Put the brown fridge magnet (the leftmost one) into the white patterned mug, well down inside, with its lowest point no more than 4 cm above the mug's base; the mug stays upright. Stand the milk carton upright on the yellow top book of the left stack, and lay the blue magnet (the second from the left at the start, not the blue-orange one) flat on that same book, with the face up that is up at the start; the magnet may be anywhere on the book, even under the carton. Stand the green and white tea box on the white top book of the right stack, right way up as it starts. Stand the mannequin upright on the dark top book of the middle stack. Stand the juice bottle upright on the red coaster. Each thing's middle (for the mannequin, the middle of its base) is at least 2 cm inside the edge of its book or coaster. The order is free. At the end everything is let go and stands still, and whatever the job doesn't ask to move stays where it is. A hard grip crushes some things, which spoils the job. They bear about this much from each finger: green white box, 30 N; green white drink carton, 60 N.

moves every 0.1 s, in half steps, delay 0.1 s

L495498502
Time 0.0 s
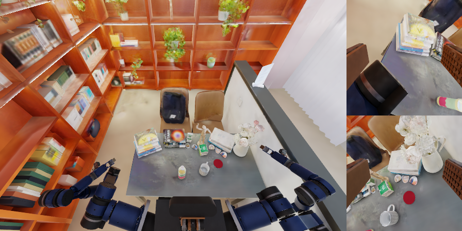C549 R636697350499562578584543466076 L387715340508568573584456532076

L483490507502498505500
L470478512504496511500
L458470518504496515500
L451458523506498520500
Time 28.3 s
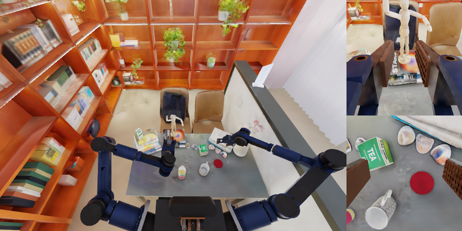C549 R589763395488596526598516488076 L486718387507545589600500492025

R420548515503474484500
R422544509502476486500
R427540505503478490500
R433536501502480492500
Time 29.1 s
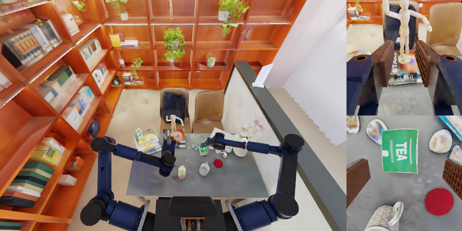C549 R565777398495596527599501514076 L486718387507545589600500492025

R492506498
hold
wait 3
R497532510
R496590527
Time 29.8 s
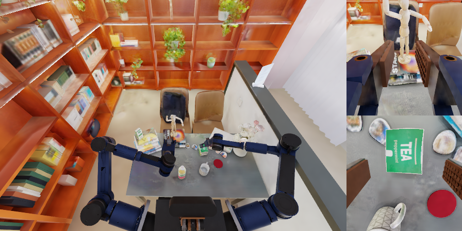C549 R563779398495596528599500515076 L486718387507545589600500492025

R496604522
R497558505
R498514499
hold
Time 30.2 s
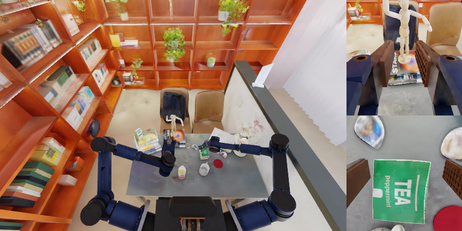C549 R563793402496596527599500515075 L486718387507545589600500492025

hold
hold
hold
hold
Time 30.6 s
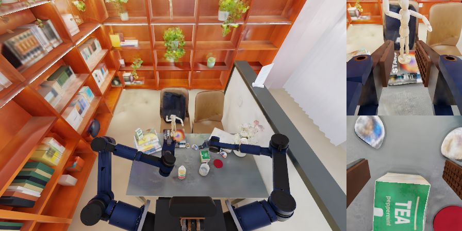C549 R563793402496596527599500515075 L486718387507545589600500492025

R499500464492504498500
R504500395475512497500
R505496385475514497500
R502496445489506499500
R501498489
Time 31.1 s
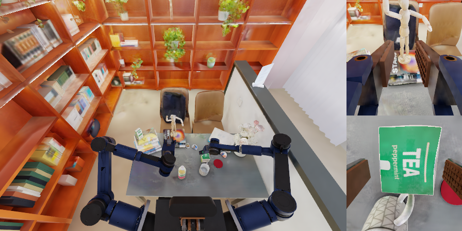C549 R563793385498599515600500508075 L486718387507545589600500492025

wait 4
R499502502
R501504503500502500500
R502504501500504500500
R501504503
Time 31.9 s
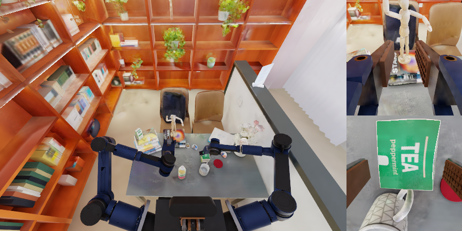C549 R564793384499599514600500507075 L486718387507545589600500492025

hold
R500504500
R500504500
R502506501500502500500
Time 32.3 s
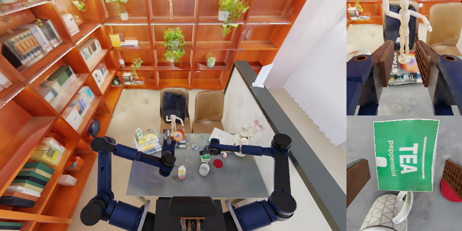C549 R564794384499599514600500506075 L486718387507545589600500492025

R501506503
R499506502
R500504500
R500504500498502499500
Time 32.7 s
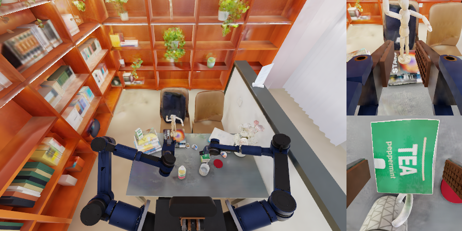C549 R564795385499599514600500506075 L486718387507545589600500492025

hold
R499504502
R499506502
R500506500
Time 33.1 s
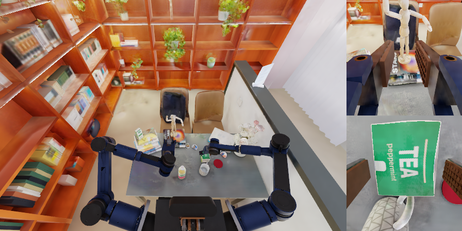C549 R564796385499599514600500505075 L486718387507545589600500492025

R500504500
R500506500
R500506500
R500506500
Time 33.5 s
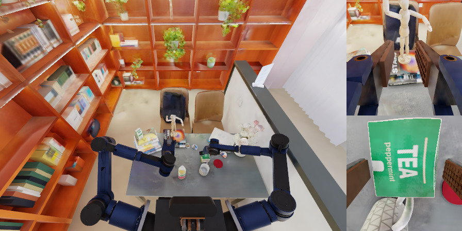C549 R564797385500599514600500505075 L486718387507545589600500492025

R499506502
R499504502
R500504500
R500504500
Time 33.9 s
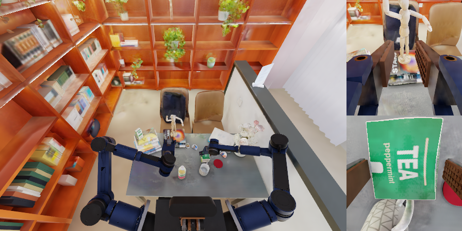C549 R564798385500599513600500504075 L486718387507545589600500492025

R500504500
R500506500
R500506500
R500506500
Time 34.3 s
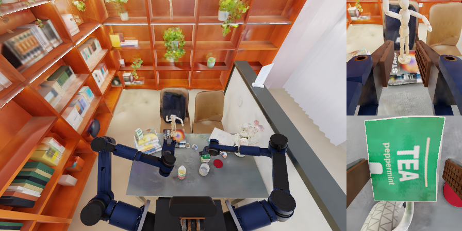C549 R564799385500599513600500505075 L486718387507545589600500492025

R499506502
R499504502
R500504500
R500506500
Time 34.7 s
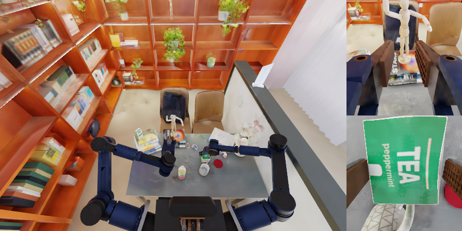C549 R564800385500599513600500504075 L486718387507545589600500492025

R500504500
hold
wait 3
R499508502
R501512503
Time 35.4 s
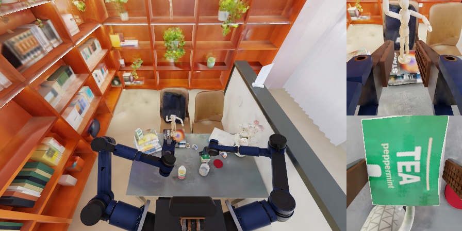C549 R564800385500599513600500504075 L486718387507545589600500492025

R500514500
R500514500
R500510500500500500495
R500504500500500500495
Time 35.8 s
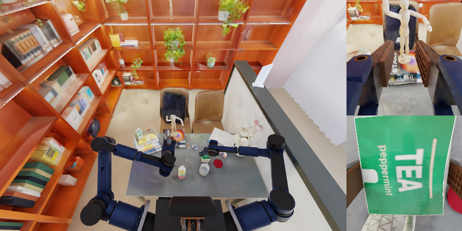C549 R564803386500599514600500504075 L486718387507545589600500492025

R500500500500500500495
R500500500500500500493
R500500500500500500495
R500498500500500500495
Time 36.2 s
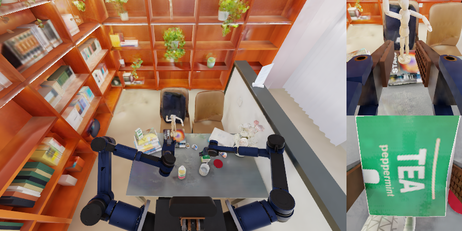C549 R564803386500599514600500504072 L486718387507545589600500492025

R500488500500500500506
R499476502
R499452502
R499434502
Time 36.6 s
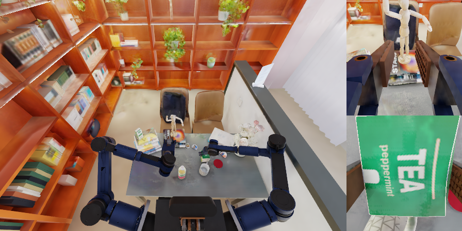C549 R563800386499599514600500505071 L486718387507545589600500492025

R500416504
R500406504
R500420504
R498440504
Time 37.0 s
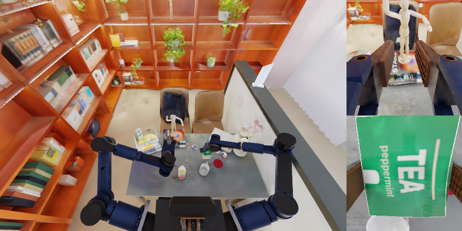C549 R563783386499599514600500505071 L486718387507545589600500492025

R499468502
R499490502
hold
hold
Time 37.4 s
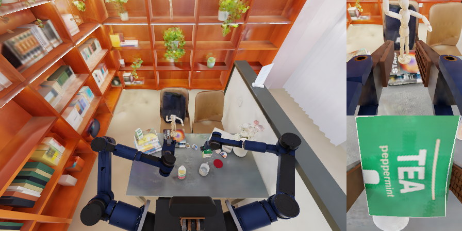C549 R563777386499599514600500505071 L486718387507545589600500492025

R504500506
R510502525500502500500
R520504550500506500500
R535504570500508500500
R545506582498508499500
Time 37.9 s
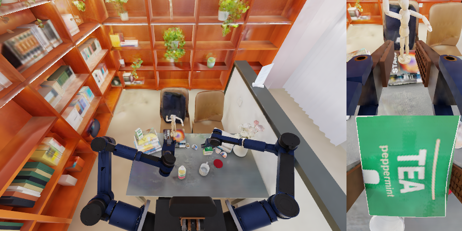C549 R567777394500599514600500502071 L486718387507545589600500492025

R556508591498510499500
R568508595500512500500
R577510593500512500500
R584508589500512500500
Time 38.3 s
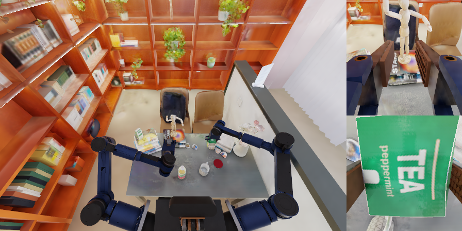C549 R580779414501599514600500495071 L486718387507545589600500492025

R586506579500512500500
R583506567500512500500
R578506555502510501500
R566504543502508501500
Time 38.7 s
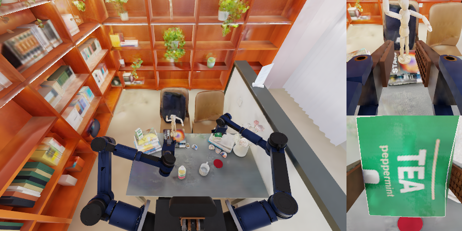C549 R599780430502599514599500487071 L486718387507545589600500492025

R551502529500506500500
R530502517
R511502505
hold
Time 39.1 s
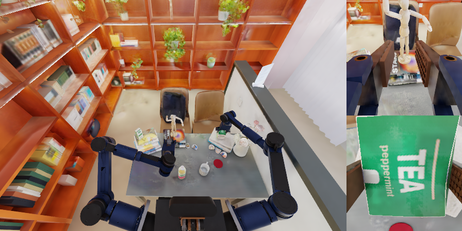C549 R608780436502599514599500484071 L486718387507545589600500492025

hold
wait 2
R500510500
R500522500
R500520500
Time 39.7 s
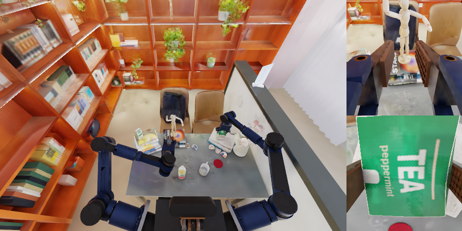C549 R608782435503599514599500484071 L486718387507545589600500492025

R500512500
R500504500500500500514
hold
hold
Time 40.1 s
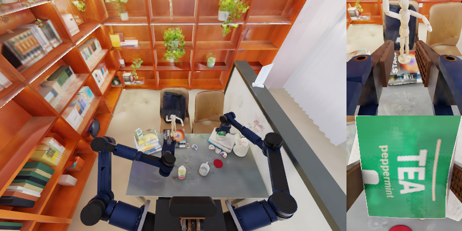C549 R608784435503599513599500484073 L486718387507545589600500492025

hold
hold
hold
R499486497
R500472496
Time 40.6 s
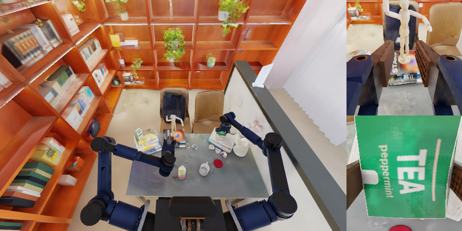C549 R608784435502599514599500484074 L486718387507545589600500492025

R500456496
R498446495
R499454497502500501495
R501468498502500501495
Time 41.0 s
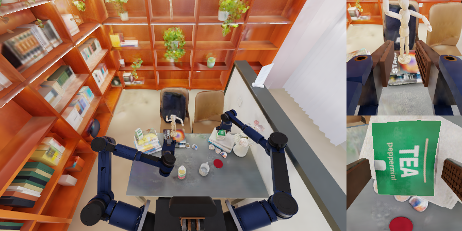C549 R607775434502599514599500485074 L486718387507545589600500492025

R501484498500502500495
R500494500500500500493
R498500499500500500493
R500500500500500500493
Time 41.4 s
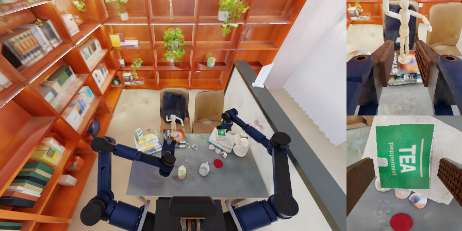C549 R607772434502599514599500484066 L486718387507545589600500492025

R500500500500500500495
hold
hold
hold
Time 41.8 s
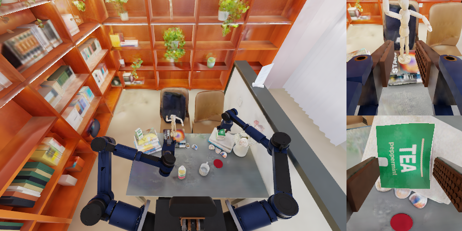C549 R607772434502599514599500484059 L486718387507545589600500492025

hold
R491498500500498500500
R466494497503492499500
R430488493506484501500
R398480486508476502500
R373474474510470503500
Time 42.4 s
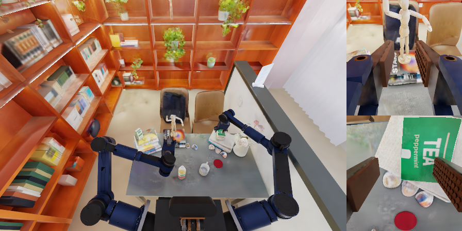C549 R597770432501599517600500492059 L486718387507545589600500492025

R349470458512464503500
R336468439512458503500
R328464419513454504500
R328464397513452504500
